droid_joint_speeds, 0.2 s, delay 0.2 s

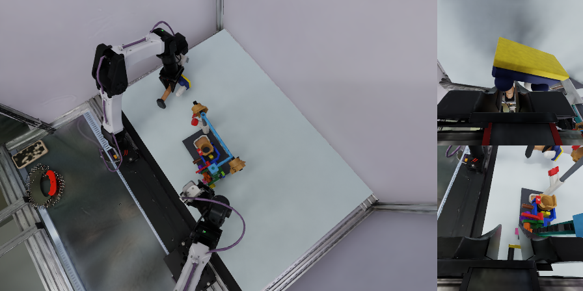R joints 30 66 26 0 -53 -42, 175 -62 112, 0 92 -40, 98 7 16, 41. L joints 16 123 99 -73 1 -13, 336 391 68, -11 -7 -99, 49 -87 1, 24. Camera 217 -169 955, 15 21 -97, 81 -59 0

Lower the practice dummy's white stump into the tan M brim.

[0.00, 0.00, 0.00, 0.00, 0.00, 0.00, 0.52, -0.24, -1.03, -0.55, 0.30, -0.27, -0.08, 1.00]
